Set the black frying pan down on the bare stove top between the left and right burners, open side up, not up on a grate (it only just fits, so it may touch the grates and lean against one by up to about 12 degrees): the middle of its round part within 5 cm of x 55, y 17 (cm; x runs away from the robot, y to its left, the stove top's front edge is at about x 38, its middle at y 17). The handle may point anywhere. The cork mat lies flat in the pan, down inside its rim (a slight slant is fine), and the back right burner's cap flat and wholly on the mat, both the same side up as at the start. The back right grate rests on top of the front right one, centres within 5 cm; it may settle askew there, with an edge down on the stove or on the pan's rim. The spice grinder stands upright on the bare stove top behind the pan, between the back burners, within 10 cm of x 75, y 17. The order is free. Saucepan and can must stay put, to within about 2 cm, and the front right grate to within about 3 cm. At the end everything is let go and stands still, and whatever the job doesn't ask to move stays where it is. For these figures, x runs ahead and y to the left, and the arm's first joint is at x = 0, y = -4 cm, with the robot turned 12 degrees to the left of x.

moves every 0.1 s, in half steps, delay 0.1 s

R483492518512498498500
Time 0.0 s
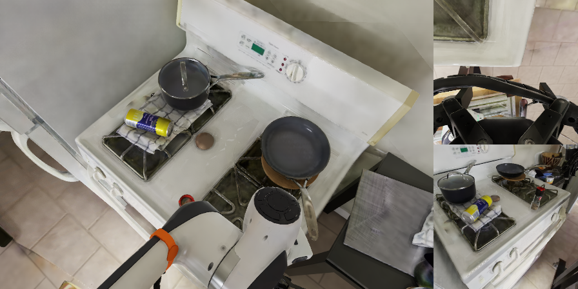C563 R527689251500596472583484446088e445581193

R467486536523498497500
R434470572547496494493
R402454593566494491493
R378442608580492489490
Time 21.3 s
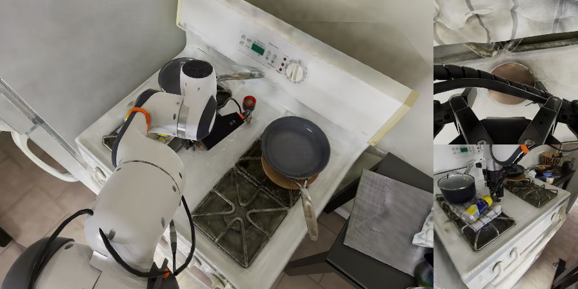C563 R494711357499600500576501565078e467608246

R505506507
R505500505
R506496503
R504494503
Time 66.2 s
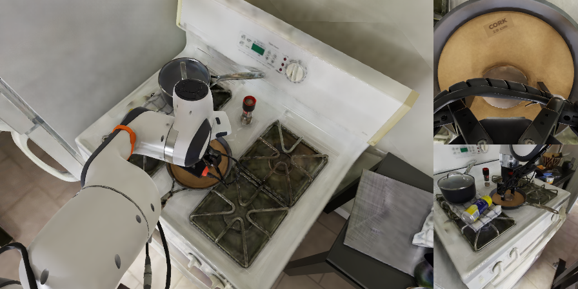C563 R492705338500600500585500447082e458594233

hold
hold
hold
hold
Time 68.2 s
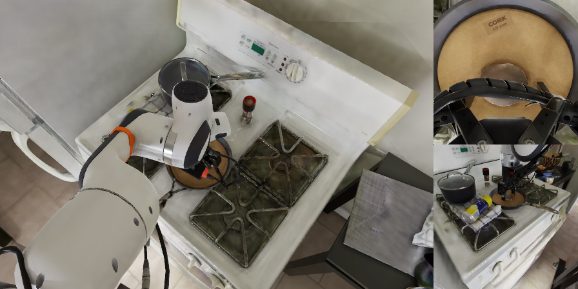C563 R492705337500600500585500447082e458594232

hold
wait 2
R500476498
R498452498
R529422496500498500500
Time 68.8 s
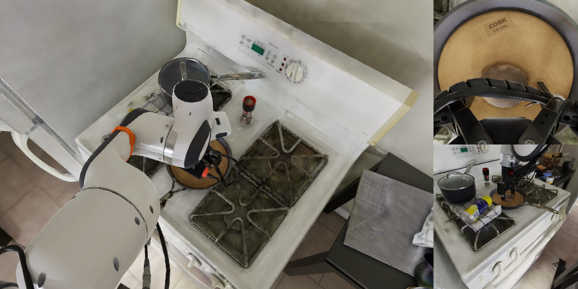C563 R493704338500600501585500447082e458594232

R558400492500496498500
R609420489502492498493
R645448488502490498493
R667480489502488498489
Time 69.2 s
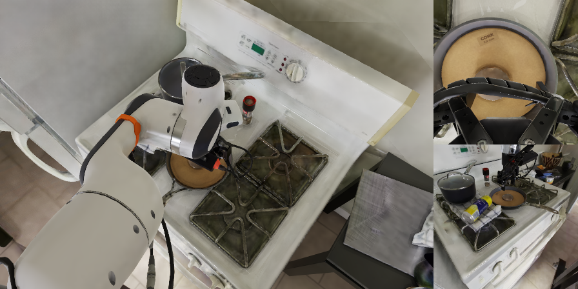C563 R502693339501600502586500450077e459593231

R674500494502486498495
R673512504502486498491
R670512510502486500500
R672510514504486501492
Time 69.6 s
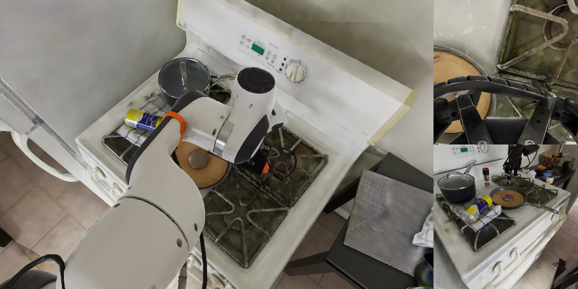C563 R529691336503600504590499455066e467597232

R673506516504484501500
R667508517504484499492
R661510518504486499495
R619522519502490498500
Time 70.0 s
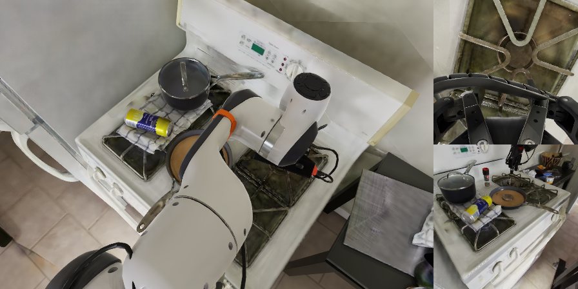C563 R554692335503600507593500463057e478607237

R580530519502494500500
R540526518
R516512516
R507500511
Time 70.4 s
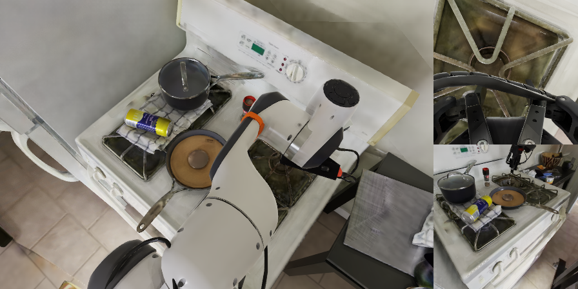C563 R566697337503600508594500466055e486617241

R501492508
R499490504
R499494504
hold
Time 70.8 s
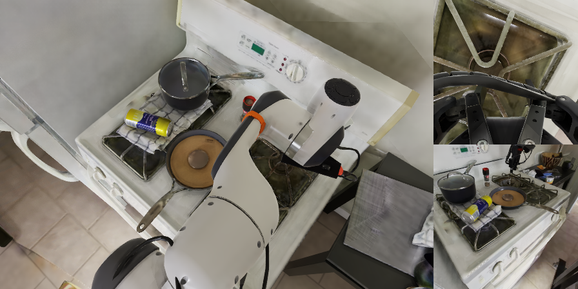C563 R567696338503600508594500466055e487619242

hold
hold
hold
hold
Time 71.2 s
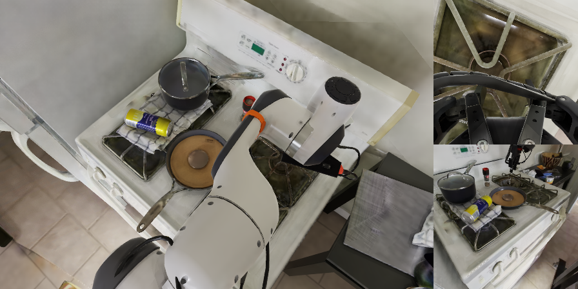C563 R567696338503600508594500466055e487619242

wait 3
R498518498
R498536498
R498550498
R500558500
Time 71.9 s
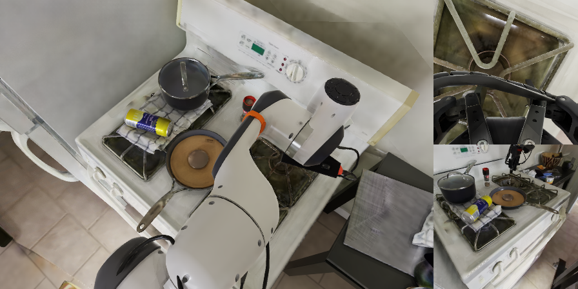C563 R567698338502600507594500466055e487620243

R502554500
R502548500
R502532500503502496460
R502518500503502496460
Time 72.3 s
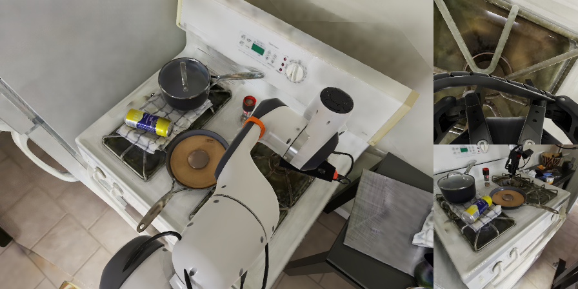C563 R567706338501600507594501466053e488622243

R502506498503502496460
R502502498503502496460
R502502498503502496467
R502502498503502496476
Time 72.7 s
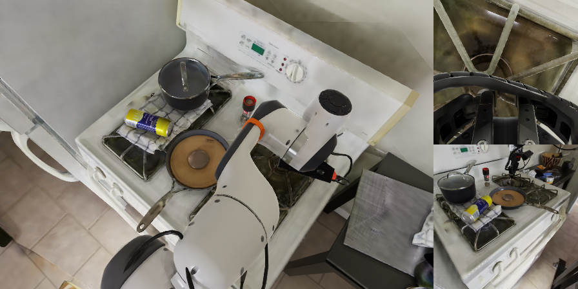C563 R567707338501600507594501466024e488622244

R500502498502500498484
R498502498502500498485
R498502498500500498485
hold
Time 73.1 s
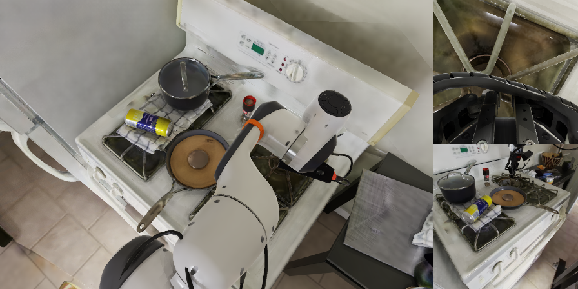C563 R567707338503600508594500466015e488622243

hold
hold
hold
R499480496
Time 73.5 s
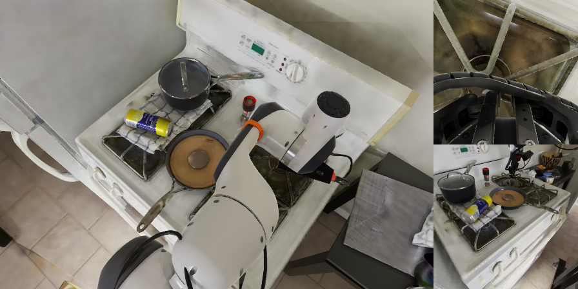C563 R567707338503600508594500466015e487621243

R499458496
R499428496
R499398496
R498384498
R500382500
R500408500
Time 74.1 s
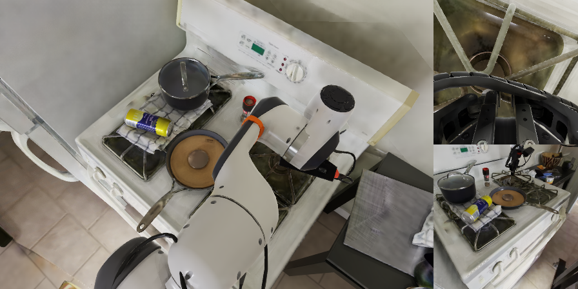C563 R567700338503600508594500466015e487619242

R500434500
R502456500
R502464502
R502466502
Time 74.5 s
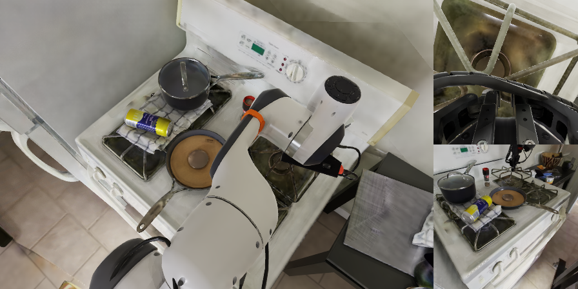C563 R567695337503600508594500466015e486618242

R504466503
R503466505
R505472505
R505482507
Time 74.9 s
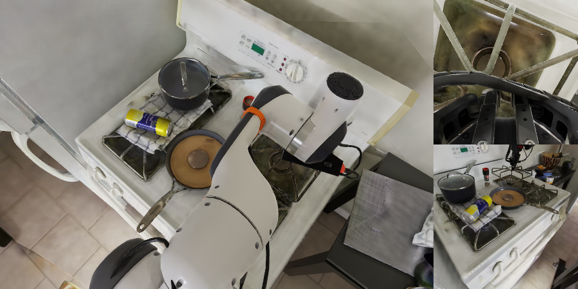C563 R566692337503600507594500466015e486618242

R505494505
R503502505
R504508503
R502508502
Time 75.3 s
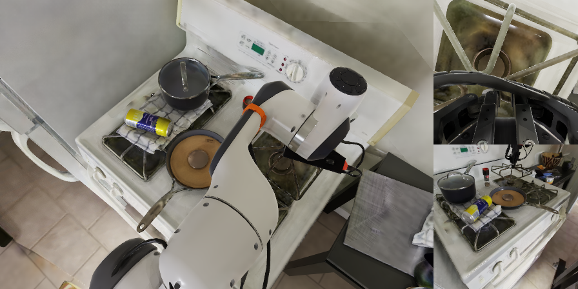C563 R567690338503600508594500466015e486618242

R502504502
hold
hold
hold
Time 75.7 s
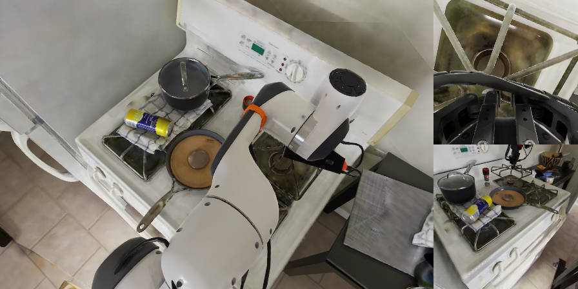C563 R567691338503600508594500466015e486619242

hold
hold
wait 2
R484500482500504500490
R470500466500508500490
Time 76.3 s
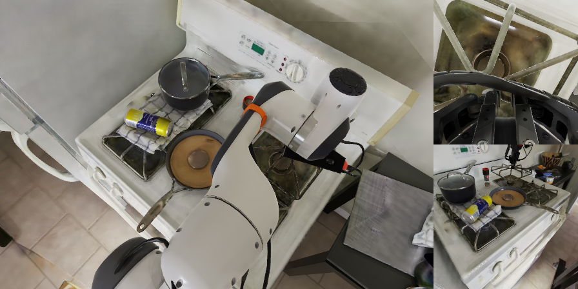C563 R567690338503600508594500466015e486618242

R450500441502514500490
R431496418502518502490
R410492393502522502490
R394490374501526504490
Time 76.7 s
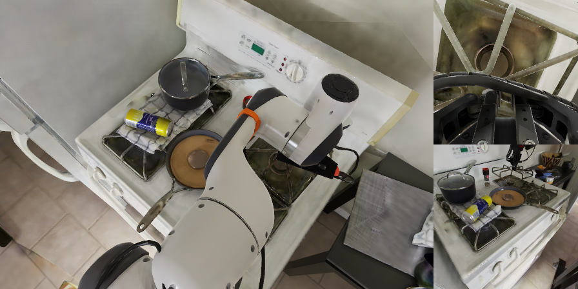C563 R563692334503600508592500460015e483612238

R381490356503528505490
R370492345505532505490
R363494338507534505490
R360496333507536505490
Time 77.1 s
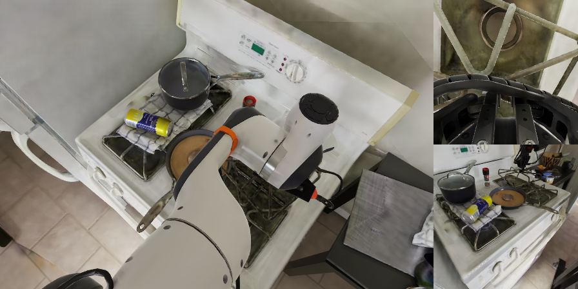C563 R550690320503600506586500448015e472597227

R368498342507534505490
R381500356508532503490
R410516393510524503490
R438530425510516501490
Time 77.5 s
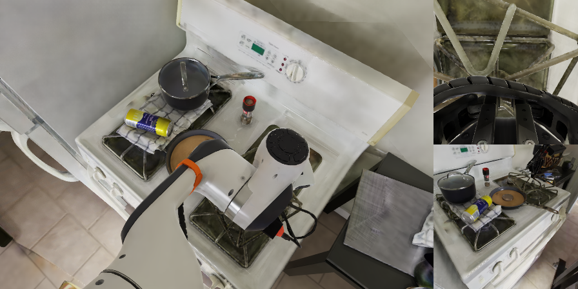C563 R536690303503600506578501438015e460586214

R462538454510510501490
R480540471508508501490
R488526482508506501490
R494512487508506501490
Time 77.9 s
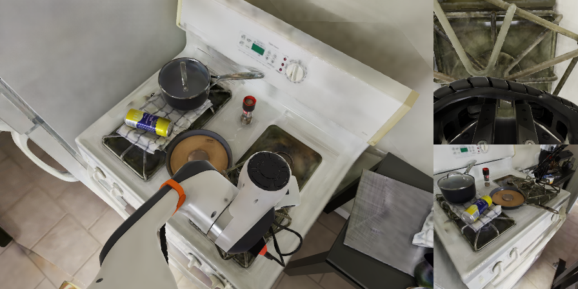C563 R529695296503600506575502434015e454584208

R494506487506504503540
R494506487506504503540
R494506487506504503540
R494506487506504503531
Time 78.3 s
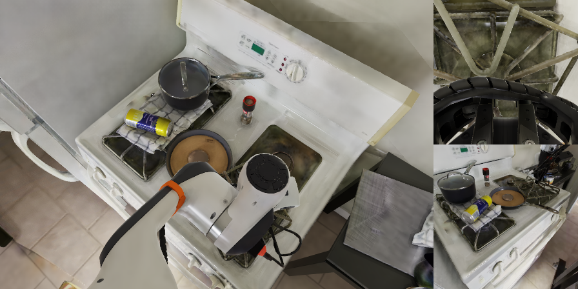C563 R529695296503600508575503434029e454583208

R492510485504502503522
R492512485502500502514
R491510491500498500505
R495506495
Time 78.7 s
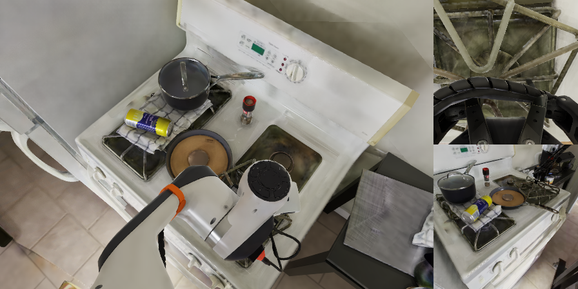C563 R528696294503600509573504432056e453583207

R496502499
hold
hold
hold
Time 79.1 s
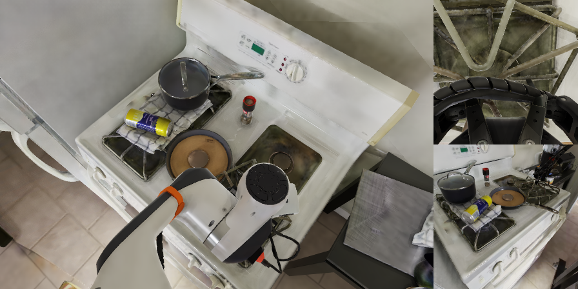C563 R528696294503599510574504432056e453583207

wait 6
R501476496
R501450494
R500404474500500502508
R500364456500500502508
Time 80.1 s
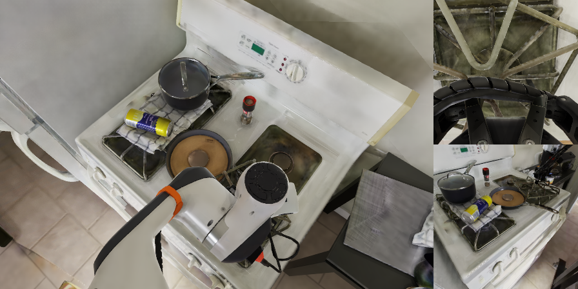C563 R527694294503600509574504433057e452583205

R504352426500500500523
R504358402502500500517
R503394406502500500521
R503426420500500500512
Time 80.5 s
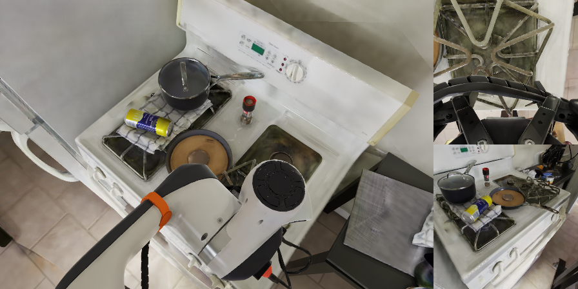C563 R527677286502600509574505433075e445581197

R501464450500500500505
R500488474
R502502488
R505504493
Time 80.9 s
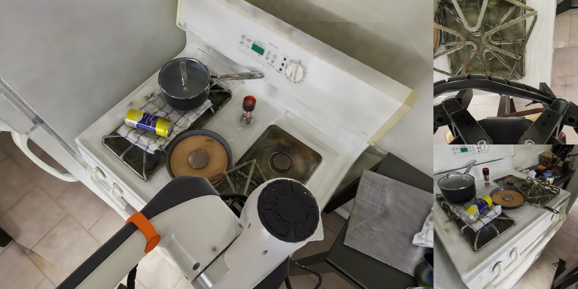C563 R527667277503599510574505432087e439580190

R507502495
R508500497
R508498497
R506498499
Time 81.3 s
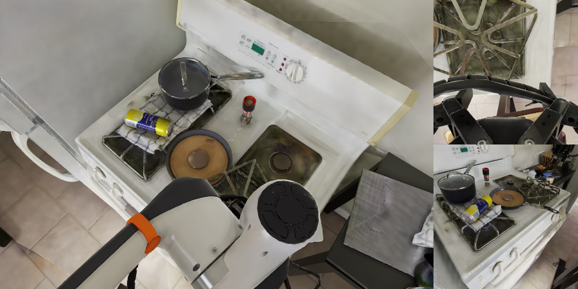C563 R527668276502599510574505433087e438580190

R504498501
hold
hold
hold
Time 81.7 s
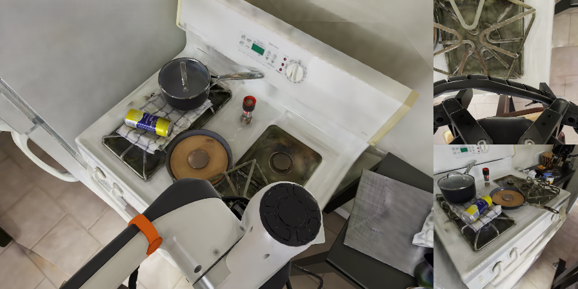C563 R527668276503599510574505433087e438580190

hold
hold
hold
hold
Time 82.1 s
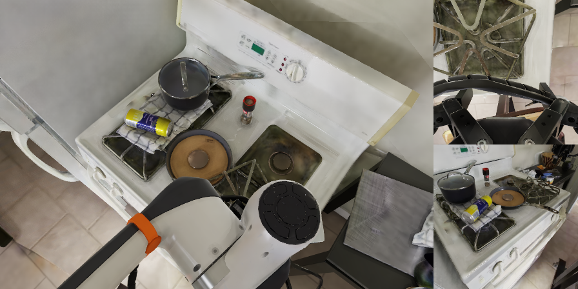C563 R527667276503599510574505433087e438580190

hold
hold
hold
hold
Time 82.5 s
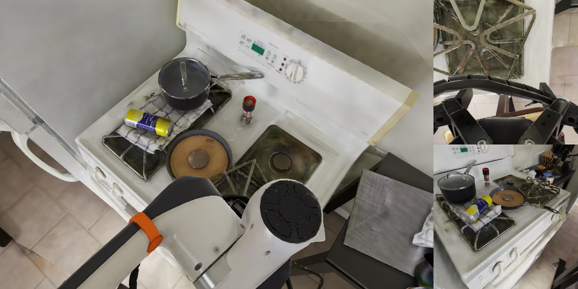C563 R528667276502599510574505433087e439580190

hold
hold
hold
hold
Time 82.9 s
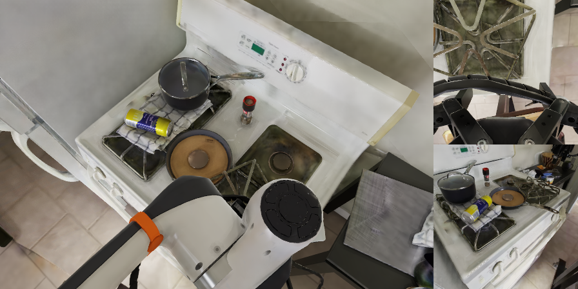C563 R528668276502600510574505433087e439580190

hold
hold
hold
hold
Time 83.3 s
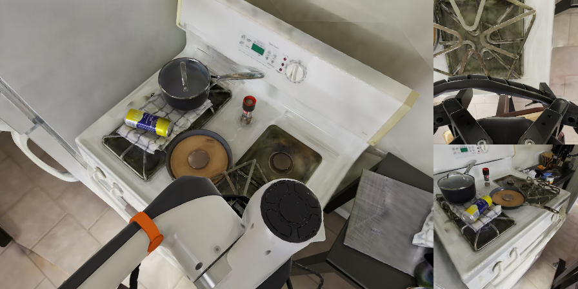C563 R528668276502600510574505433087e439580190

hold
hold
hold
hold
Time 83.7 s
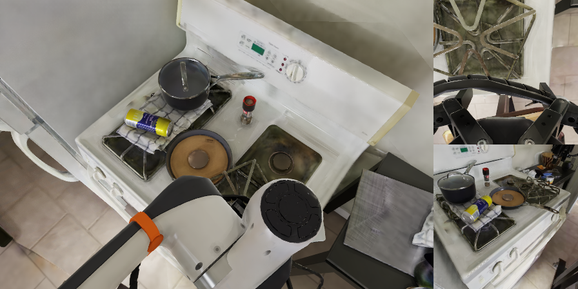C563 R528668276502600510574505433087e439580190

done
